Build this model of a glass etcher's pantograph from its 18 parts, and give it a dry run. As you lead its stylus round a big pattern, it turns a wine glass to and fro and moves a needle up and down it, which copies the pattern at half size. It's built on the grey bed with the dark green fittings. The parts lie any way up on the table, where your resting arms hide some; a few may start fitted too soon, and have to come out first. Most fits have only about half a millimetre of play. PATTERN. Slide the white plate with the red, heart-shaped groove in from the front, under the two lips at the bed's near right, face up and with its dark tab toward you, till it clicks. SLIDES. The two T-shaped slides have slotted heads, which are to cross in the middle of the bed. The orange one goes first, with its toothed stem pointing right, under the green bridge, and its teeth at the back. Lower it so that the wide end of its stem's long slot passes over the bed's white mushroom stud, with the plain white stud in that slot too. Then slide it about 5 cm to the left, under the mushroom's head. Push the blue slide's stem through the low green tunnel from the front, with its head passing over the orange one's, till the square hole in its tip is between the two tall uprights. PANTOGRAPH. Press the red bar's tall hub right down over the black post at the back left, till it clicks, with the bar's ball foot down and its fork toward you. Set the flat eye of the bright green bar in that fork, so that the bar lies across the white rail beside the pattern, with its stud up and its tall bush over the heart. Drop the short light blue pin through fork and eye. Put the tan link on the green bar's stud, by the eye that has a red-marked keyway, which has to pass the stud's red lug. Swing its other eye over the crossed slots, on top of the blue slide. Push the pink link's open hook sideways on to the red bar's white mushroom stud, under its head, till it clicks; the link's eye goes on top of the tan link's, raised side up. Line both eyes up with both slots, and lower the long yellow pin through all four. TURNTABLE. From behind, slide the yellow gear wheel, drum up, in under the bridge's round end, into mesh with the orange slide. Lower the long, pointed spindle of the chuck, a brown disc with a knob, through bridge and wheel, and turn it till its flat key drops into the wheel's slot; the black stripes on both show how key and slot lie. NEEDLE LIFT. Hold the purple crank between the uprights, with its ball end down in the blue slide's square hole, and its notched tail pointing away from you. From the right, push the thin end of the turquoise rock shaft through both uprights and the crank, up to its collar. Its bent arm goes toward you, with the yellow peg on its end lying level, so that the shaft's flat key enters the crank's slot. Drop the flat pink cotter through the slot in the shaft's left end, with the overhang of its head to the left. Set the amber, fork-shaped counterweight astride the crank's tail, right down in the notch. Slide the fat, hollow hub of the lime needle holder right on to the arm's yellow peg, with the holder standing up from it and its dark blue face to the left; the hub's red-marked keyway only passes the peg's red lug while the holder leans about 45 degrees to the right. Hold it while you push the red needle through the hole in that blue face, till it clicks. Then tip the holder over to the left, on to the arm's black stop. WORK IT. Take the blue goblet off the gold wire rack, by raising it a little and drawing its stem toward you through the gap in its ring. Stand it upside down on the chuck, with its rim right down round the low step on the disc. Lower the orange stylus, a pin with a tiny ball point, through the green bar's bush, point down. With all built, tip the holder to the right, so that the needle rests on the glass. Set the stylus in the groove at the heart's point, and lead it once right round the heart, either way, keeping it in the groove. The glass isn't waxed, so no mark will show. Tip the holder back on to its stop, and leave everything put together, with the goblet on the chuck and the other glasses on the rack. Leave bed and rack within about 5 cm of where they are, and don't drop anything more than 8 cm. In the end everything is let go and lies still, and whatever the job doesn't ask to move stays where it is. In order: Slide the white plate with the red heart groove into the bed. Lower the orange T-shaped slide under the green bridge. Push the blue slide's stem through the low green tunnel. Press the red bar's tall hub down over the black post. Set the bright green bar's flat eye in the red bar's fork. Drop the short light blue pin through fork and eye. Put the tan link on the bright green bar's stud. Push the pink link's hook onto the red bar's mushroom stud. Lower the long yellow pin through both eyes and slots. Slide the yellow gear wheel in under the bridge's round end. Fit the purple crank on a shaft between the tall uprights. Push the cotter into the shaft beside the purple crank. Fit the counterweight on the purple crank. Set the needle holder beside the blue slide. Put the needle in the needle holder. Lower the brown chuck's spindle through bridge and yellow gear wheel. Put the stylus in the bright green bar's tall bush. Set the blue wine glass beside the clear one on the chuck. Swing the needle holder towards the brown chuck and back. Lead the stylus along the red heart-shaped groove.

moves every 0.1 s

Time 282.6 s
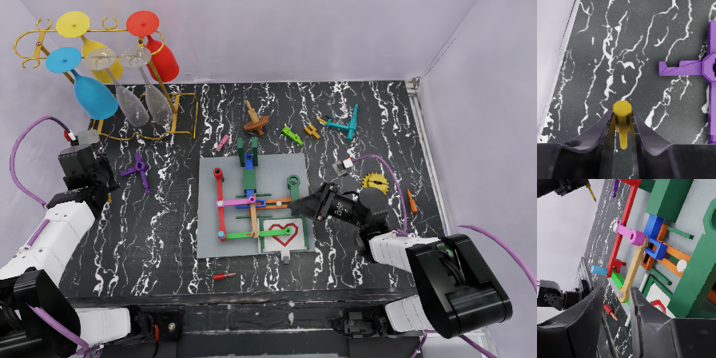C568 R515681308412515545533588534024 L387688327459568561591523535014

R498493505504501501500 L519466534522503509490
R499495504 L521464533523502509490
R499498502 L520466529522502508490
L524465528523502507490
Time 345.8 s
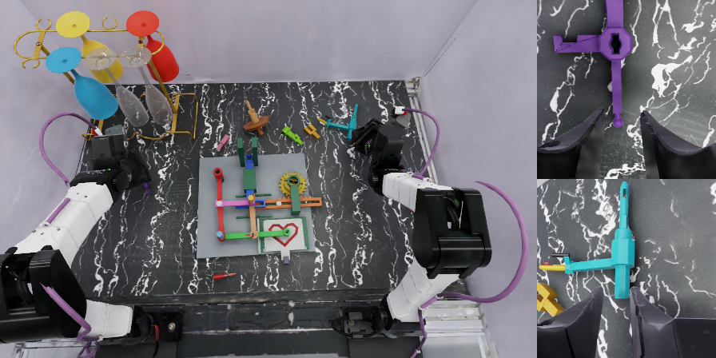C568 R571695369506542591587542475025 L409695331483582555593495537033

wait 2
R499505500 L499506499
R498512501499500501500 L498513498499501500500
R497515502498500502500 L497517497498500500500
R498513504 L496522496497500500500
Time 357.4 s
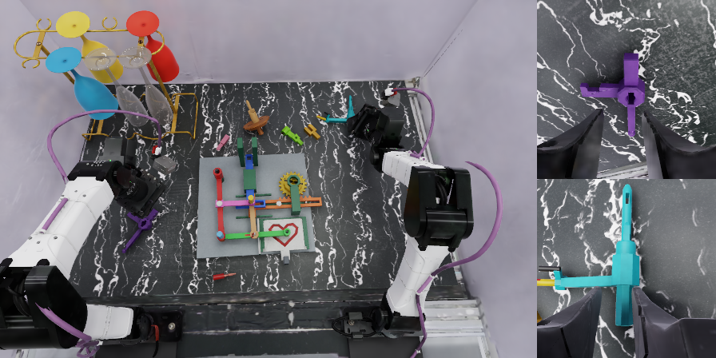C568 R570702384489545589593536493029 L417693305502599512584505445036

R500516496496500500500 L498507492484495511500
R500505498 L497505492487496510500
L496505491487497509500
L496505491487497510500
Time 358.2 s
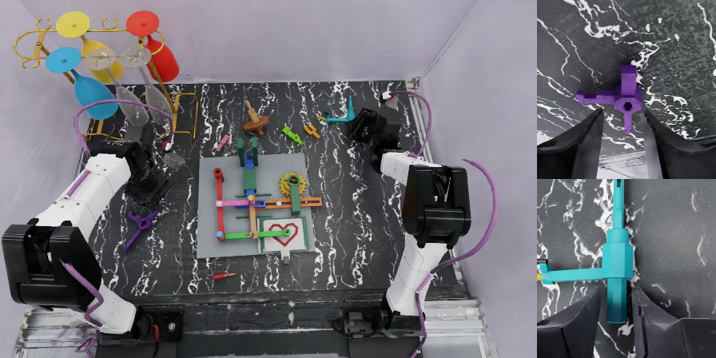C568 R570705383489547588593536492029 L419696308496600498585502447036

L495502489492499508500
L494500487493499507500
L494499488494499507500
L494499489494499507500
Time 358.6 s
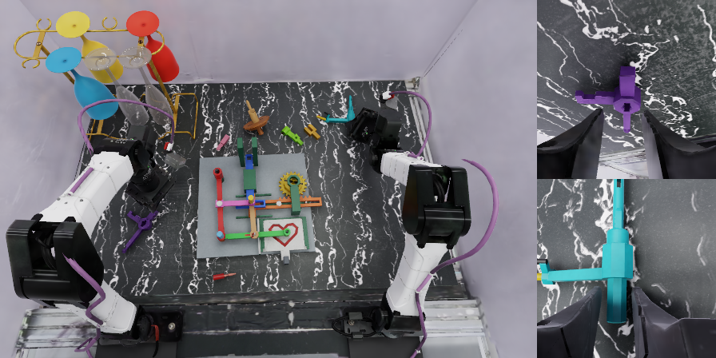C568 R570705383489547588593536492029 L419696308495600496585502448036

L494500489494499507500
L495500491495500506500
L496501493496500504500
L498500496498500502500
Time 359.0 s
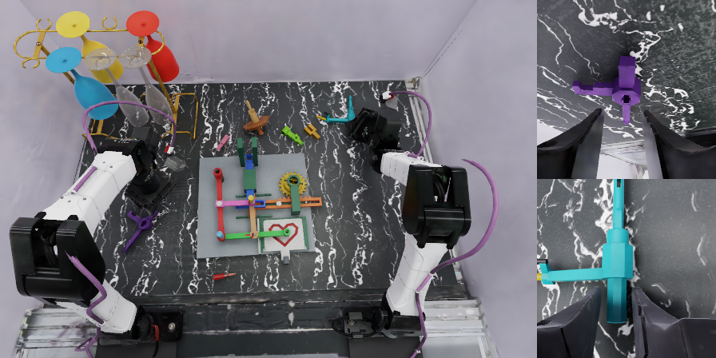C568 R570705383489547588593536492029 L418696306490599491585504448036

hold
hold
hold
hold
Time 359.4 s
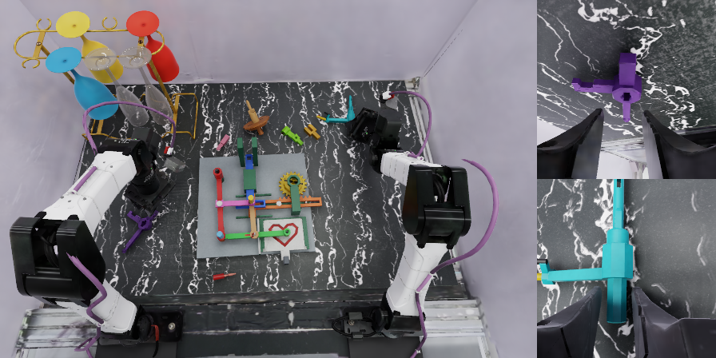C568 R570705383489547588593536492029 L417696305490599491585504448036

R500499500500500500471 L501507501499500500500
R500499500500500500471 L502513500497501500500
R500499500500500500482 L502518500496501500500
R500498500500500500485 L502520501496501501500
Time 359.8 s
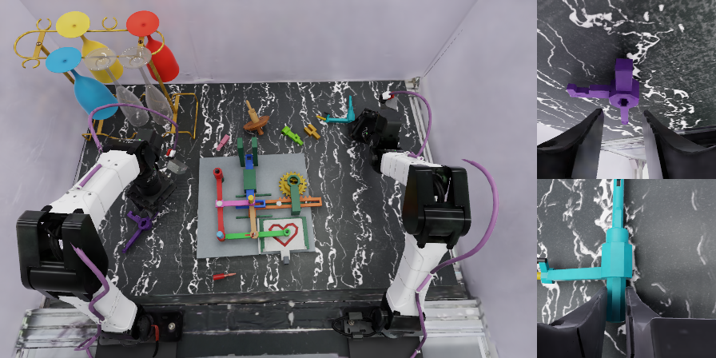C568 R570705383489547587593536492016 L418699304489598486585502447036

R500498500500500500485 L501518502497500500500
R500499500500500500485 L500517504497500500500
L500516504498500500500
L500515505498500500500
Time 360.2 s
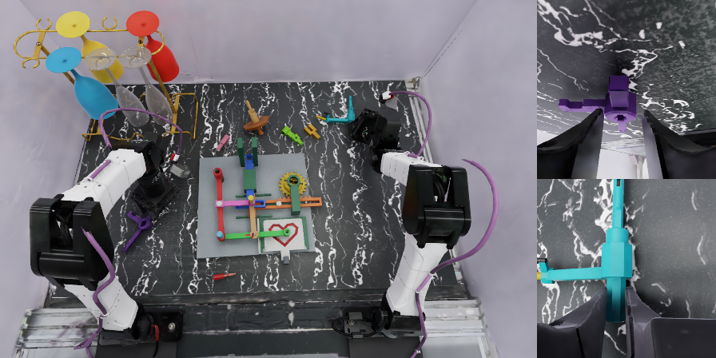C568 R570705383489547587593536492016 L418704304488597480585499447036

L500511505
L500509506500500500500
L500509506
L500510506500500500500
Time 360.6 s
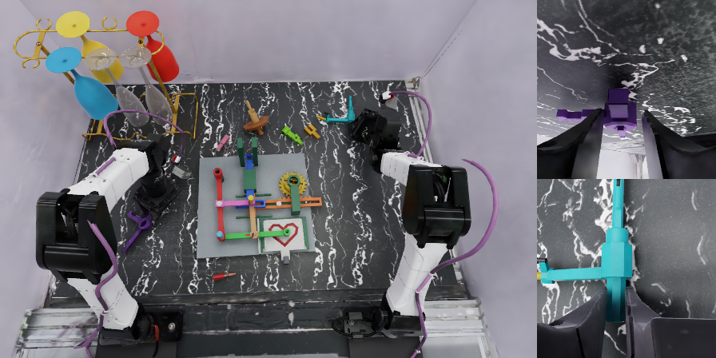C568 R570705383489547587593536492016 L418707304488597478585498447036

L500510505
L500510505499500500500
L500507505
L500504505
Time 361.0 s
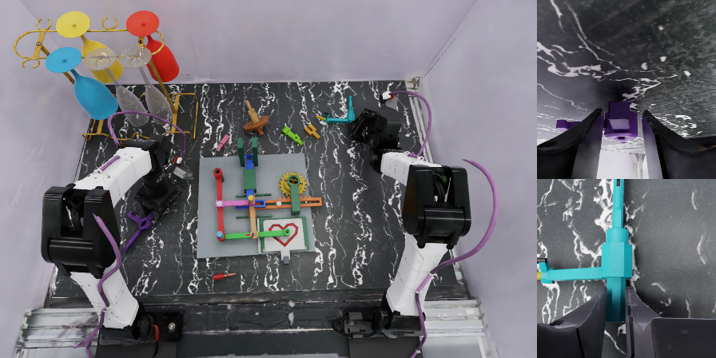C568 R570705383489548587593536492016 L418709304488596476585497447036

L500502503
L500502503
L500502503
L500501503
L500501503
L500501503
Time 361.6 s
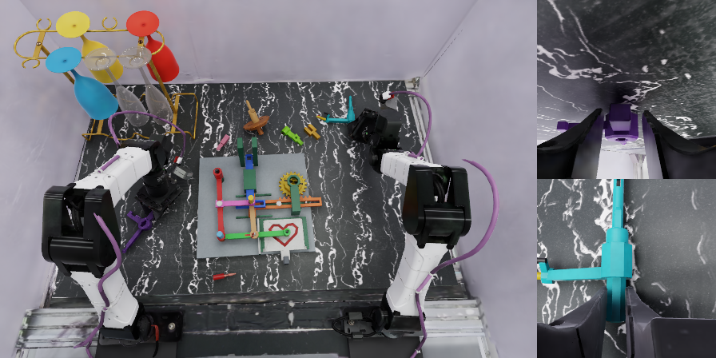C568 R570705383489548587593536492016 L418709305488596476585497447036

L500501502
hold
hold
hold
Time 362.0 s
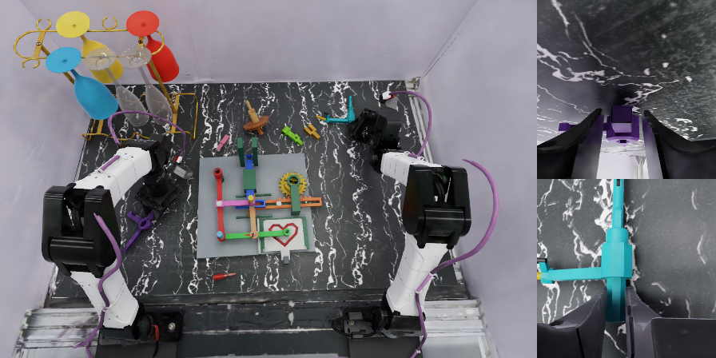C568 R570705383489548587593536492016 L418709305488597477585498447036

hold
hold
L500500499500500500464
L500500499500500500464
L499500499500500500477
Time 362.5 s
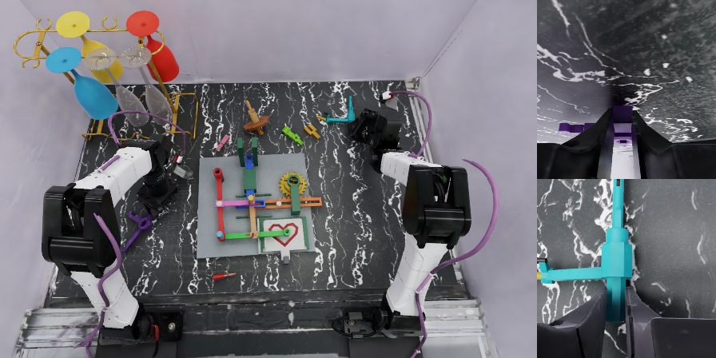C568 R570705383489548587593536492016 L418709305488597477585498447016

L499500499500500500485
L500500499500500500485
L500500499500500500485
R500491500 L500493499
R500483500 L500485499
R497477498502495499490 L508478499500502497490
R494471498504491498490 L517472499501505493490
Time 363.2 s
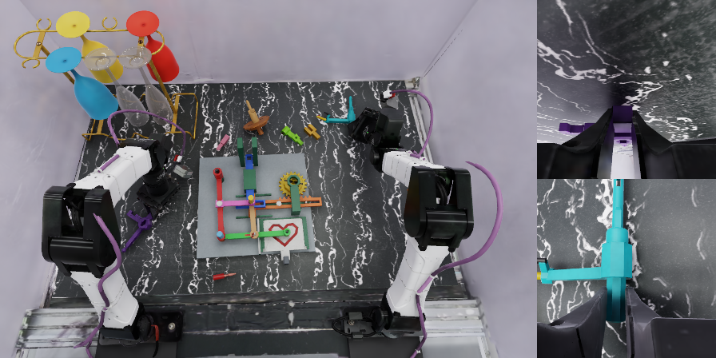C568 R570702381488549586593536492016 L418708306488597477585498447016

R490471496506483496490 L530467498503508487490
R486474493506478495490 L541465496504512482490
R488483493505481495490 L536470496504510484490
R484486491505479495490 L539471496504511482490
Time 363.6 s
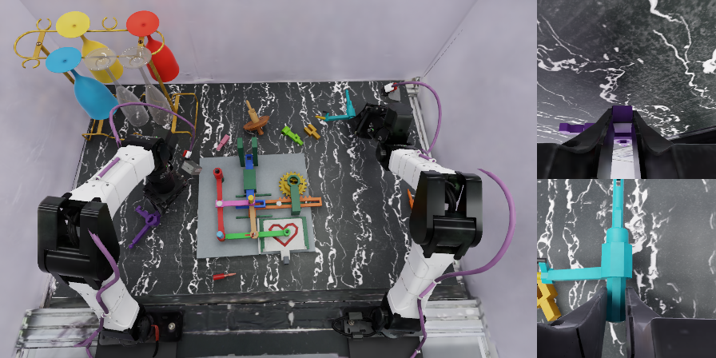C568 R567695380476545586594534508016 L427702306497598483580492440016

R481486488505476494490 L541472495503512481490
R484489489504479495490 L534476495502510483490
R482485487505478495490 L539472495504511481490
R480483486506476494490 L541469495505512479490
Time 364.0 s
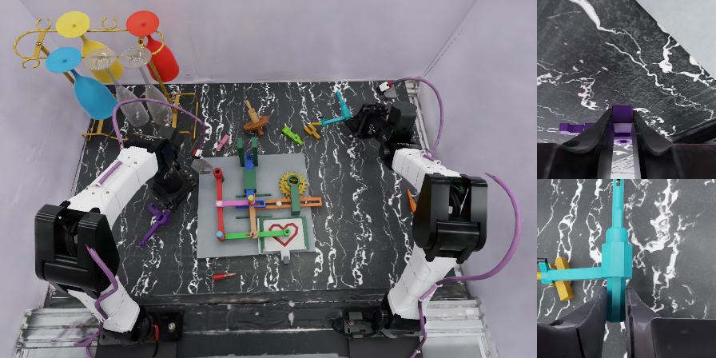C568 R563691377463544582592530526016 L436698306509599486573484433016

R482486488505480495490 L535472495504510482490
R479484486506478495490 L540469494505511480490
R477483485506476495490 L543468494505511479490
R480486487505479496490 L536472494504510482490
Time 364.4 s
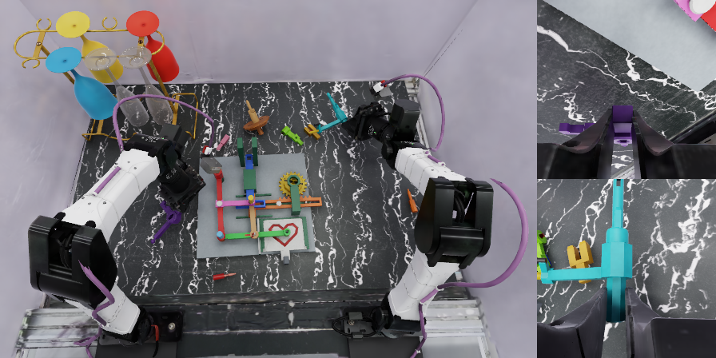C568 R559688373450544575587525543016 L445693305521597489564477427016

R476483485506477495490 L540468494505511480490
R473481483506475495490 L542465494506511478490
R476484485506479496490 L536469495505509480490
R475483483506477496490 L540464495506510478490
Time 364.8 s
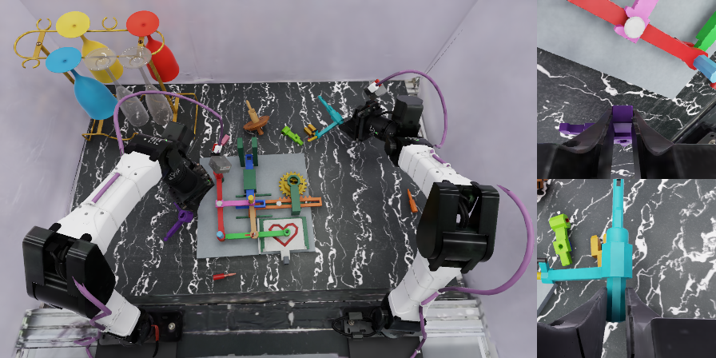C568 R555684369440543567579520558016 L454687305533594490555472421016

R470485481506475496490 L542461496507511476490
R472489483505478497490 L537466496506510479490
R469488481505475497490 L540462496507510477490
R468488478505474496490 L542458497508510475490
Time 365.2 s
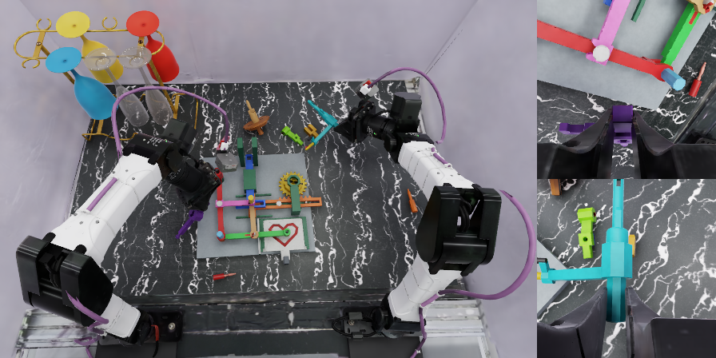C568 R549681365431544557568514572016 L461681304546588491546468417016

R474490481504478497490 L536463497507509478490
R472491479505476497490 L540458499509510476490
R470493476504474497490 L542454501510510474490
R475494480503477498490 L537459502509509477490
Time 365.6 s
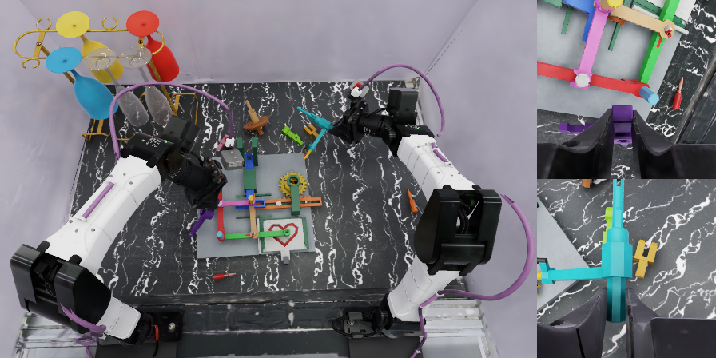C568 R544677361423545546554507584016 L469675303558581491536465414016

R473495479503475498490 L539455504510509474490
R473502476502473498490 L540451505511510472490
R478508478500478499490 L534457504510508476490
R477515477498476499490 L536452506512509474490
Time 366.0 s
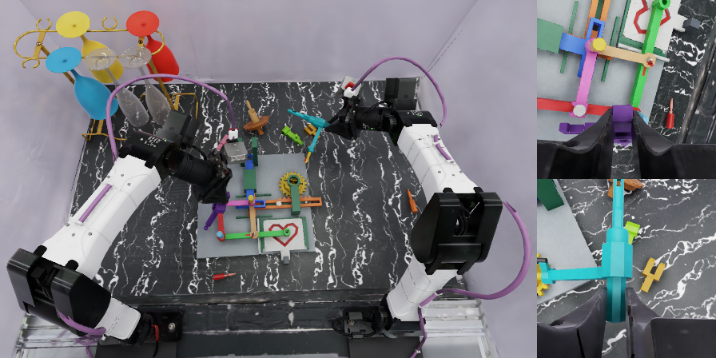C568 R539670358418546535538497593016 L476668305569572492527464411016

R476523475496475498490 L537448508512509472490
R476523476496473498490 L538444515514510469490
R476521475497473498490 L539442521515510467490
R478520473496475499490 L534449530516510467490
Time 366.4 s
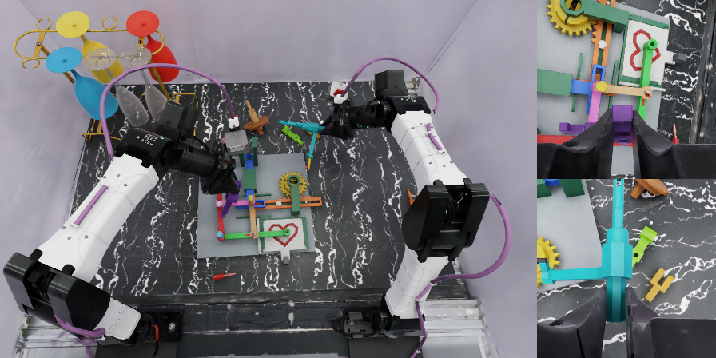C568 R535672356416551520518491598016 L484659310582557495515470406016

R481519474495478500490 L530457538516509468490
R484519476493482501490 L522473545517507471490
R486519479493485502490 L514485549517506475490
R488518481492489503490 L509488539515505480490
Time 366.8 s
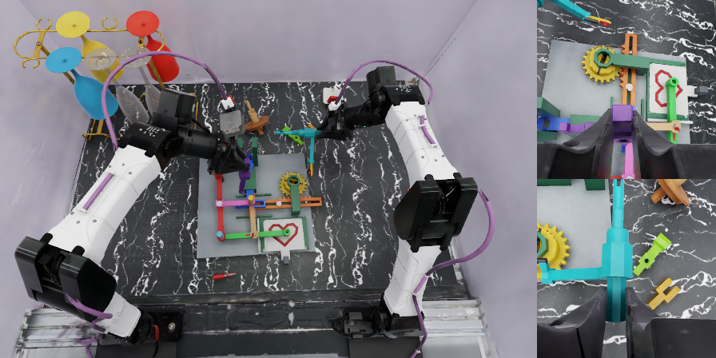C568 R533672353416554508503489599016 L489655323591540499508481402016

R487518484492492504490 L506494532514505483490
R485518487492493504490 L504497525513505486490
R484518490492494505490 L502499520512505488490
R484518492492495505490 L500505516510504490490
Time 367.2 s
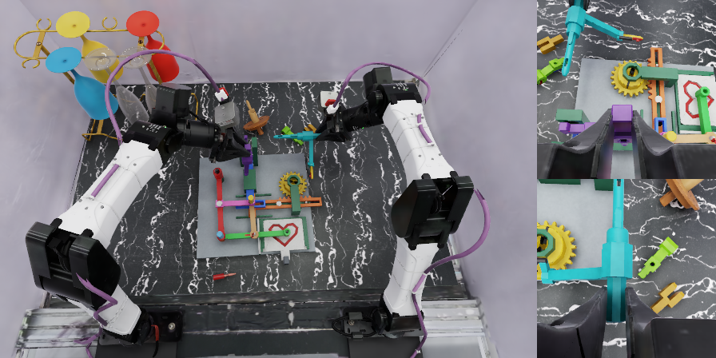C568 R532673351416555505498489599016 L489656331594533503507491401016

R485519492492495505490 L499507512508504492490
R485518492492496505490 L500506509507504493490
R486517492492496505490 L500503506506505493490
R487516492492497505490 L500501505506505494490
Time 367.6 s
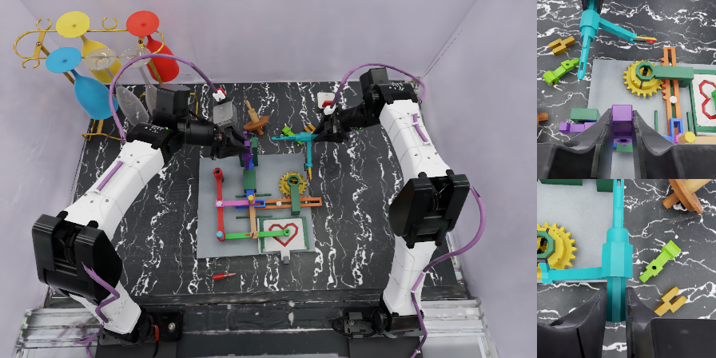C568 R531674351416555503497489599016 L488659335595531505507495400016

R488515492492497505490 L500501504505505494490
R489515492492497505490 L500501504505504495490
R490515492492497505490 L500500506504504495490
R490515492492497505490 L500498506504504495490
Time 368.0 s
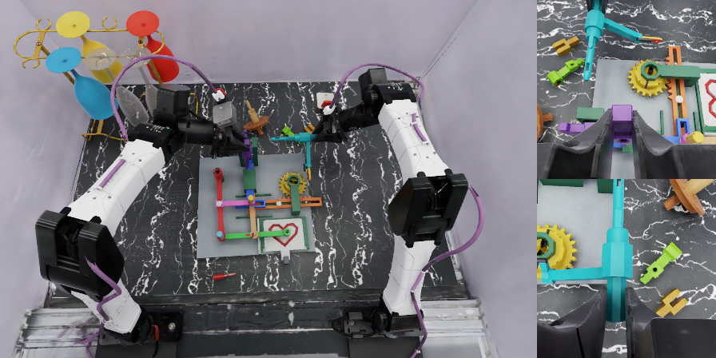C568 R530675351416554502496491599016 L488661337595530506507496400016

R491514493493498504490 L500497505504504495490
R493508494495498503490 L501494503504504495490
R496500496498499502490 L501489502506504494490
R498497498 L501488501506505494490
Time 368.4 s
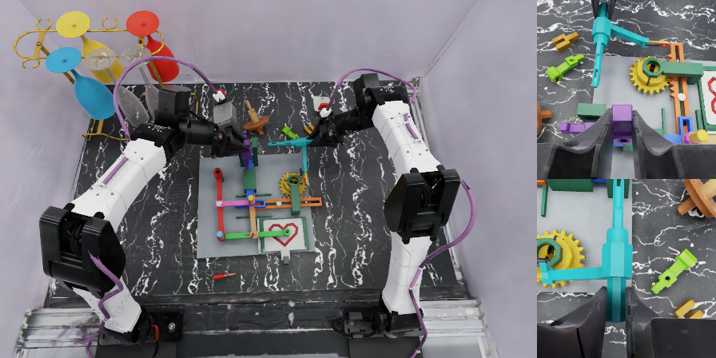C568 R528678349414552497494496600016 L488663338595530506508496400016

R500498500 L501488501505505494490
L501489500504505495490
R501499501 L501490500504504495490
R501499501 L502492500504503497490
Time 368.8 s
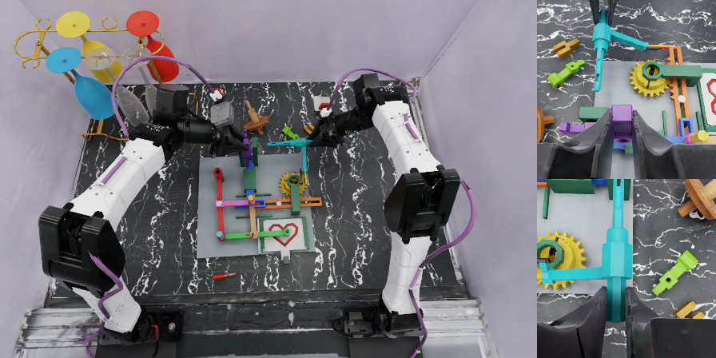C568 R528678349414551497494496600016 L488661338596527504505497400016

L502494501503502498490
L501497500
L500498501
hold
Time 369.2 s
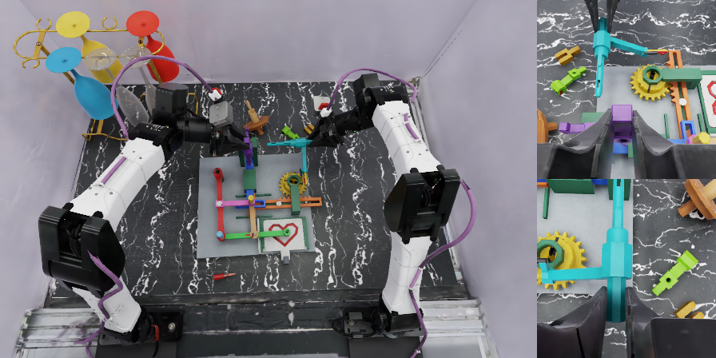C568 R528678349414551497494496600016 L488660338597525503503500400016

hold
hold
L500502500
L500502500
L500502500
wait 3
L499503498498500501490
L498505497497501501490
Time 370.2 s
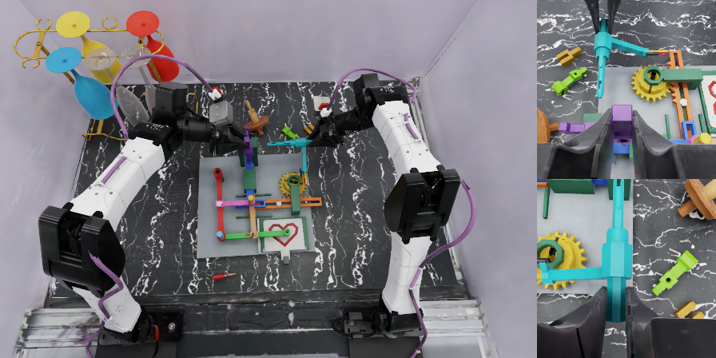C568 R528678349414551497494496600016 L488660338597525503503500400016

L498505501498501501490
L498504505
L497502508
L497501510
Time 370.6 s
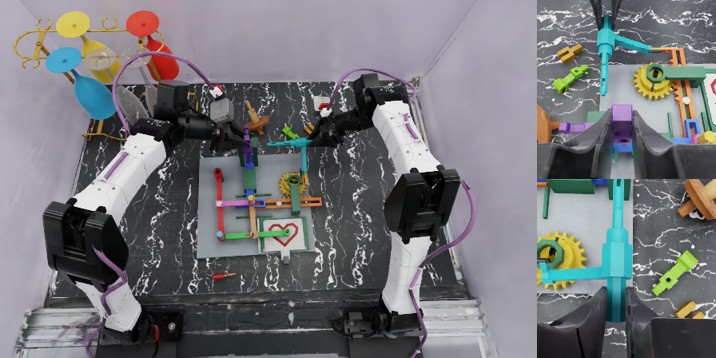C568 R528678349414551497494496600016 L488661340596526503503499400016

L498500509
L498500509
L499500508
L499499508500501500490
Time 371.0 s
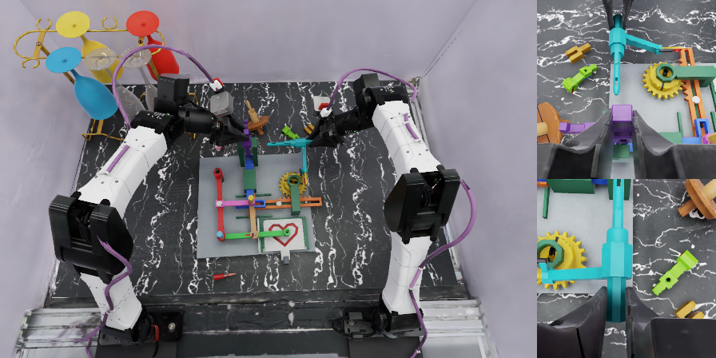C568 R528678349414551497494496600016 L488660344596527503503500400016

L499499506
L499499504501501499490
L499500503
L499502501
